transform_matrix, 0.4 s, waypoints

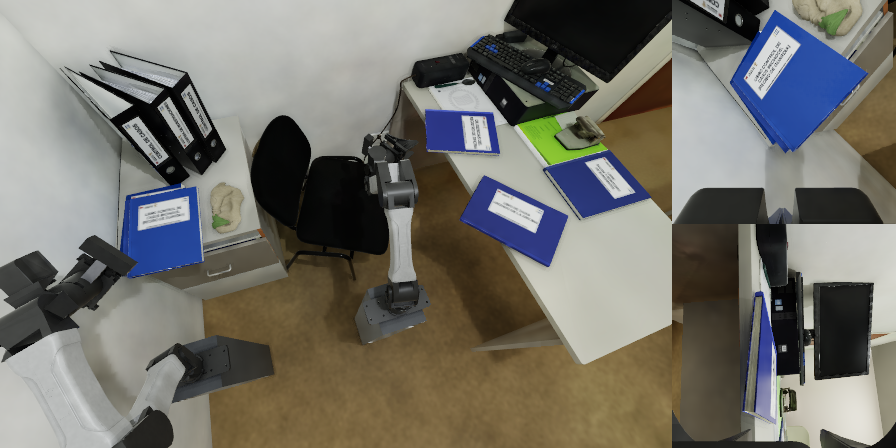R 502 -559 56, 49 -87 0, -4 -2 100, 59. L 215 393 253, 63 5 -77, -63 -55 -55, 0. Camera -92 -87 906, 41 -12 -91, -29 -96 0
right matrix: 0.868 -0.037 0.495 0.502 0.495 -0.020 -0.869 -0.559 0.042 0.999 0.001 0.056; gripper: 0.059
left matrix: 0.458 -0.626 0.632 0.215 -0.831 -0.554 0.053 0.393 0.317 -0.549 -0.773 0.253; gripper: 0.000

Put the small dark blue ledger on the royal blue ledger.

right matrix: 0.925 0.024 0.379 0.508 0.379 -0.015 -0.925 -0.615 -0.017 1.000 -0.023 0.014
left matrix: 0.458 -0.626 0.632 0.215 -0.831 -0.554 0.053 0.393 0.317 -0.549 -0.773 0.252
